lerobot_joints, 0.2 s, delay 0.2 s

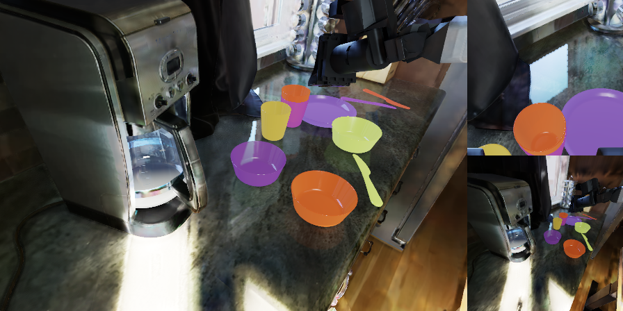R joints 2 109 97 -18 31 24, 539 -55 154, 77 -49 -41, -58 -80 -12, 26. Camera 271 548 411, 52 -60 -60, -75 -66 2
{"j1.pos": 1.8, "j2.pos": 108.6, "j3.pos": 97.5, "j4.pos": -17.8, "j5.pos": 31.0, "j6.pos": 23.6, "grip.pos": 34}

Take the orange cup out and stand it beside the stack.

{"j1.pos": 0.0, "j2.pos": 106.9, "j3.pos": 98.7, "j4.pos": -23.1, "j5.pos": 31.6, "j6.pos": 25.7, "grip.pos": 35}
